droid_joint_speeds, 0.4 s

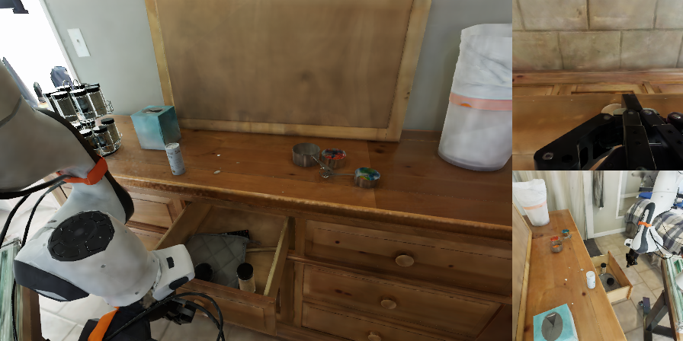R joints -59 40 23 -156 12 198 -85, 326 -161 -145, 19 13 -97, -55 84 0, 0. Camera 302 -512 402, 51 68 -53, 77 -63 -7

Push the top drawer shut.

[0.05, 0.10, -0.03, 0.07, 0.01, 0.04, 0.00, 1.00]
